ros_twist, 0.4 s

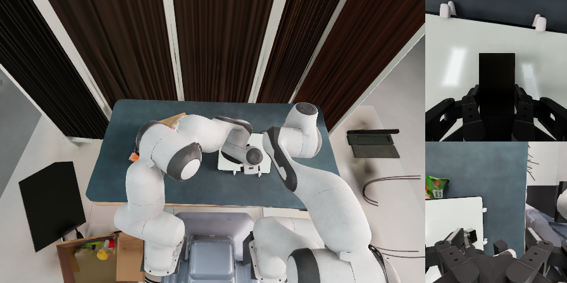R 328 -253 307, -2 1 -100, -100 1 2, 85. L 437 -134 114, 50 -2 -87, -10 99 -9, 44. Camera -162 29 1205, 52 2 -85, 6 -100 2

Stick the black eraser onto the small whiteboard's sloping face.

right_twist: {linear: {x: 0.000, y: 0.000, z: 0.000}, angular: {x: 0.00, y: 0.00, z: 0.00}}
right_gripper: {position: 0.085}
left_twist: {linear: {x: 0.001, y: -0.001, z: 0.001}, angular: {x: 0.00, y: 0.00, z: 0.00}}
left_gripper: {position: 0.062}
